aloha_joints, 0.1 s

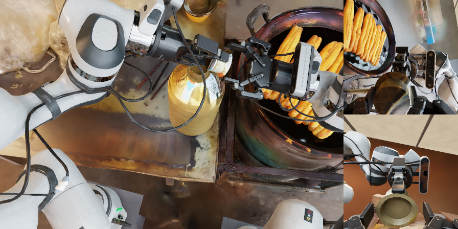R joints 82 -61 -83 -147 54 119 -137, 387 -28 479, -12 95 27, 97 6 21, 82. L joints -38 -41 23 -152 -59 131 22, 385 -9 479, 16 -89 -42, -16 -45 88, 60. Camera -4 3 1106, 34 9 -94, 25 -97 0
[-0.657, -0.717, 0.399, -2.654, -1.030, 2.286, 0.380, 0.66, 1.423, -1.063, -1.445, -2.573, 0.939, 2.071, -2.398, 0.91]

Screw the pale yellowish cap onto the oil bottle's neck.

[-0.574, -0.757, 0.335, -2.654, -0.939, 2.288, 0.186, 0.22, 1.311, -1.012, -1.433, -2.563, 0.832, 2.022, -2.317, 0.92]
